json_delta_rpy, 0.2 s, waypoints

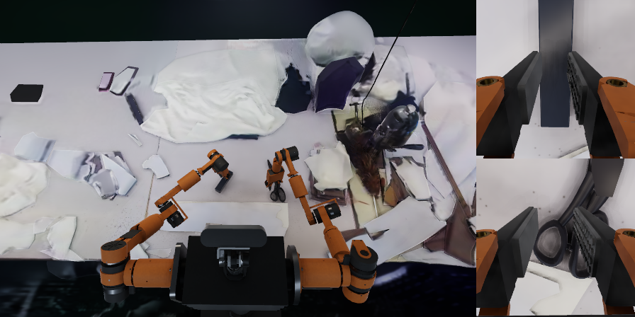R 532 -185 51, 0 0 -100, 32 -95 0, 30. L 592 91 66, 16 -9 -98, -51 -86 0, 21. Camera -143 -28 1472, 52 2 -85, 0 -100 -2

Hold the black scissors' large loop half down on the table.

{"right": {"position": {"x": -1.2, "y": -13.3, "z": -0.9}, "rotation": {"roll": 0.0, "pitch": 0.0, "yaw": 1.5}, "grip": 0.64}, "left": {"position": {"x": -0.1, "y": 0.1, "z": -0.3}, "rotation": {"roll": 0.1, "pitch": 0.1, "yaw": 0.0}, "grip": 0.32}}
